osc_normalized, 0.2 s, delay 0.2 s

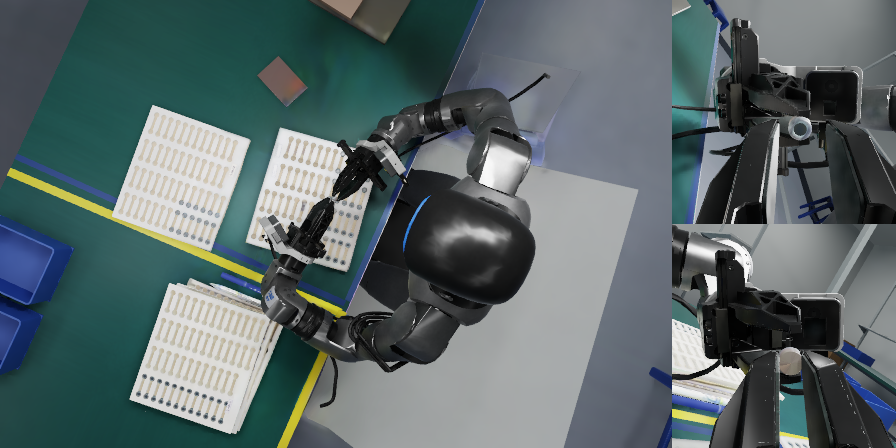R 201 -13 158, 25 92 32, 78 -38 50, 8. L 211 14 160, -14 -98 14, -47 19 86, 18. Camera 175 62 1099, 1 -3 -100, -91 -41 0

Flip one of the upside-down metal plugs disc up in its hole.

[0.000, 0.000, 0.000, 0.000, 0.000, 0.000, 0.92, 0.000, -0.008, 0.000, 0.000, 0.000, 0.000, 0.56]
